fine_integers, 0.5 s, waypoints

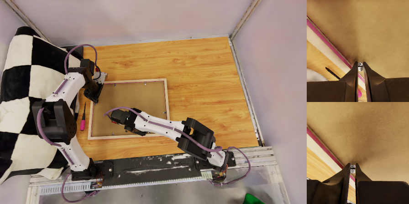R 177 35 25, 1 2 -100, 92 -40 1, 7. L 370 295 24, 1 0 -100, -40 -92 0, 7. Camera 59 -8 844, 32 -2 -95, -8 -100 -1
17696,3527,2461,-26195,-17232,-309,738,37016,29503,2447,-30730,6363,-107,721

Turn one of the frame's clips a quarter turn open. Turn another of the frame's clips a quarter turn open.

17826,2985,2160,-23000,-21590,150,0,36790,29426,2052,-31322,1061,230,0
